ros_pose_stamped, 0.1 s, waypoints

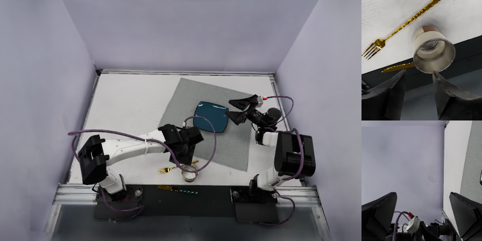R 356 -200 201, 68 73 -1, 0 -2 -100, 81. L 110 17 131, 16 -20 -97, -25 -95 16, 37. Camera -178 33 962, 52 0 -86, 1 -100 1
right_pose: {position: {x: 0.3563, y: -0.2002, z: 0.2008}, orientation: {x: -0.665, y: 0.256, z: -0.259, w: 0.652}}
right_gripper: {position: 0.0806}
left_pose: {position: {x: 0.1096, y: 0.0171, z: 0.1314}, orientation: {x: 0.984, y: -0.121, z: 0.092, w: 0.091}}
left_gripper: {position: 0.0372}

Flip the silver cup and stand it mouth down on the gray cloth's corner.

right_pose: {position: {x: 0.3566, y: -0.2005, z: 0.2002}, orientation: {x: -0.664, y: 0.258, z: -0.257, w: 0.653}}
right_gripper: {position: 0.0816}
left_pose: {position: {x: 0.1084, y: 0.0182, z: 0.1145}, orientation: {x: 0.984, y: -0.120, z: 0.092, w: 0.090}}
left_gripper: {position: 0.0363}
